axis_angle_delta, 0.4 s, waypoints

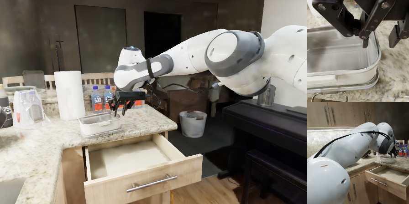R 874 190 83, 41 9 -91, 4 -100 -8, 40. Camera 1 427 358, 87 -43 -24, -45 -89 -1

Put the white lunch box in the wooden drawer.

position: 0.8 0.4 -2.5; rotation: 0.80 -0.42 0.43 1.5; gripper: 4.0
